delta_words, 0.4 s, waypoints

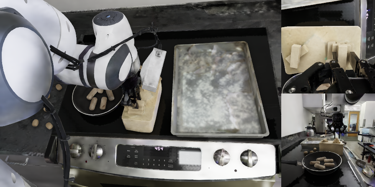R -144 747 518, 0 100 0, -25 0 -97, 29. Camera 872, -14 80 59, 99 17 0

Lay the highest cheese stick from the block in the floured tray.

R up 2 away 3 tipaway 0 close 29
